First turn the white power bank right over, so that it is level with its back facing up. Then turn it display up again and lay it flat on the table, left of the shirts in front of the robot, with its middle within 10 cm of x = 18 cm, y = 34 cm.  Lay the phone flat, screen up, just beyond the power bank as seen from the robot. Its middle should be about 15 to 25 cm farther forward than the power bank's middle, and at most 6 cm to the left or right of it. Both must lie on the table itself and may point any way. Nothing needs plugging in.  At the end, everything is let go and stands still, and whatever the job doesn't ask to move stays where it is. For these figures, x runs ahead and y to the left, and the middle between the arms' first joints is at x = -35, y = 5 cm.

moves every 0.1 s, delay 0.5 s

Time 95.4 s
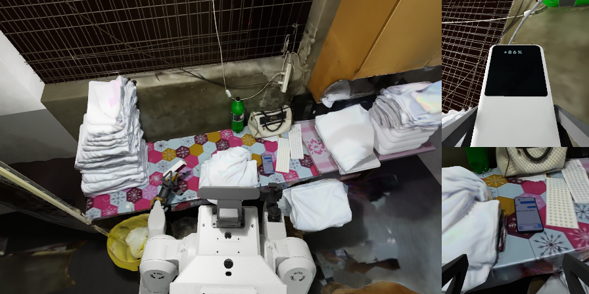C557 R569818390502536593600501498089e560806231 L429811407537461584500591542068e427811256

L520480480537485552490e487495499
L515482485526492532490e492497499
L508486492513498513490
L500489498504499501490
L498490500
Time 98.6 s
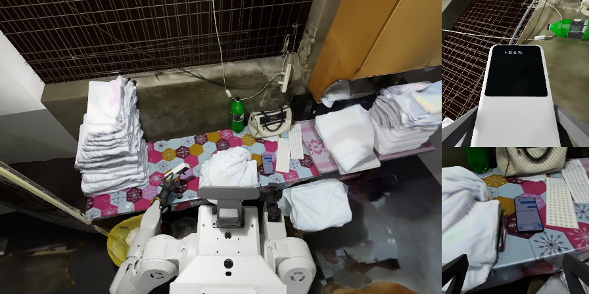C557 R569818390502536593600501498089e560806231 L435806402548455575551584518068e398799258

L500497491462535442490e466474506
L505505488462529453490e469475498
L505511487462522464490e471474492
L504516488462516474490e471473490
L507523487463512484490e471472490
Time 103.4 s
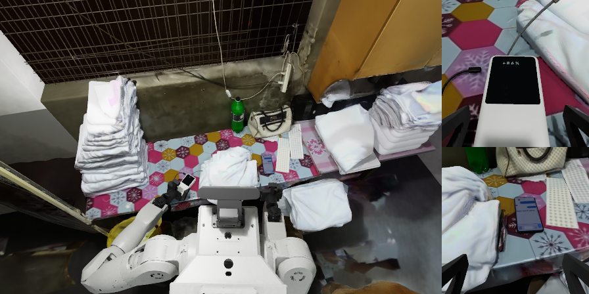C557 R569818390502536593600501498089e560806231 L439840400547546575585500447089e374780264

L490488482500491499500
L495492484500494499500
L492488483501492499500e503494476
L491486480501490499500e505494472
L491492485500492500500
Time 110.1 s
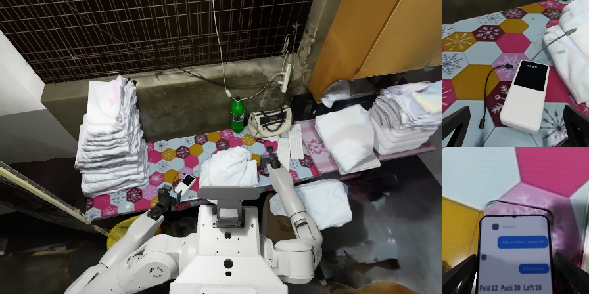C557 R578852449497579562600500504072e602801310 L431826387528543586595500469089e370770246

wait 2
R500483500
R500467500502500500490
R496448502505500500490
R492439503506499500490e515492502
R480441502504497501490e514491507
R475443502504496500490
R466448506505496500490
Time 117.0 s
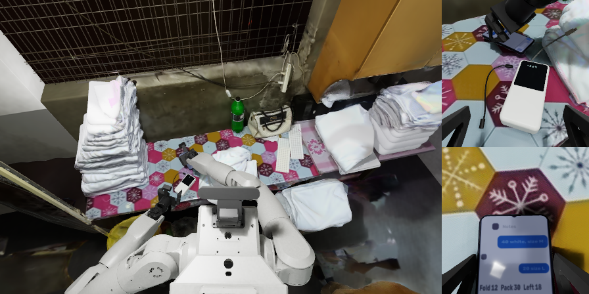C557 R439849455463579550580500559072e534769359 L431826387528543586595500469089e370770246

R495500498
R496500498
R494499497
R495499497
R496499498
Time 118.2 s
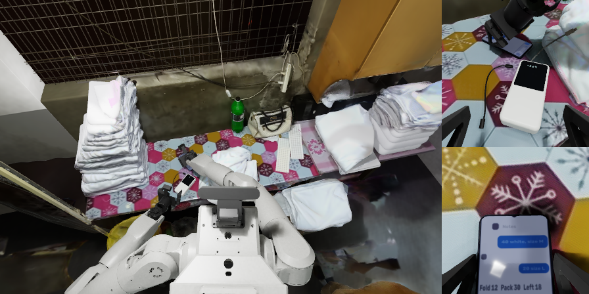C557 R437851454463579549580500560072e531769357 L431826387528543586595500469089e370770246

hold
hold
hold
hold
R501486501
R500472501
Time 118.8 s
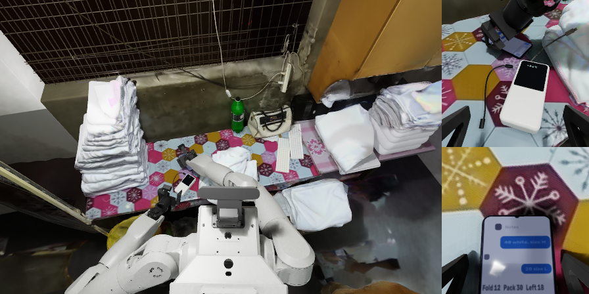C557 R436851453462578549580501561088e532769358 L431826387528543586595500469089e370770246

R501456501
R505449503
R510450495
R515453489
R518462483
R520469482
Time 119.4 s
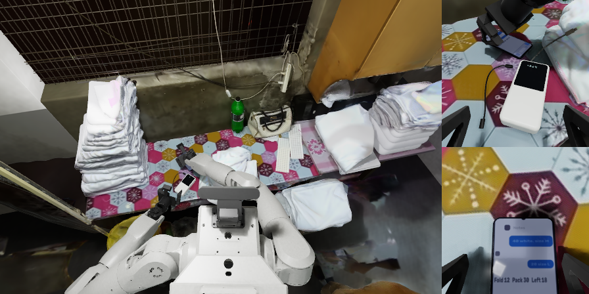C557 R435842452462579549580501561088e538768360 L431826387528543586595500469089e370770246

R514484489
R506496497
R503503500
R500502498
R500502498
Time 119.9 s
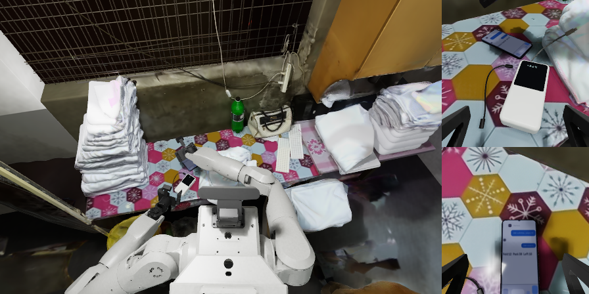C557 R442818447462578550580501561088e553766365 L431826387528543586595500469089e370770246

R500502499
hold
hold
hold
hold
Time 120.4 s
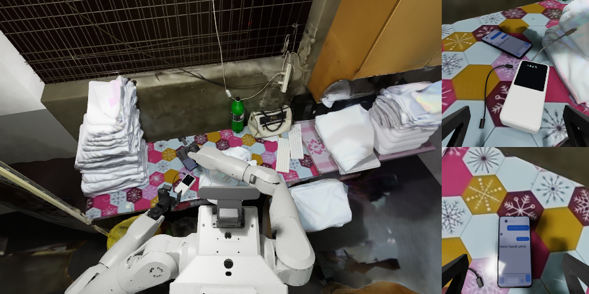C557 R443817447462578550580500560088e557765365 L431826387528543586595500469089e370770246

hold
hold
hold
hold
hold
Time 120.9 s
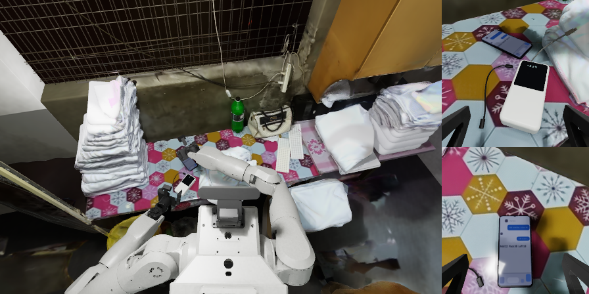C557 R443817447462578550580500560088e557766365 L431826387528543586595500469089e370770246

hold
hold
hold
hold
hold
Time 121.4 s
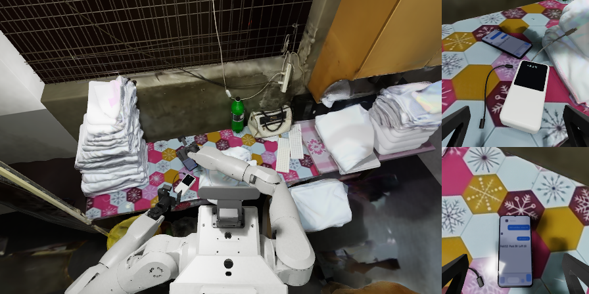C557 R443817447462578550580500560088e557766365 L431826387528543586595500469089e370770246

done
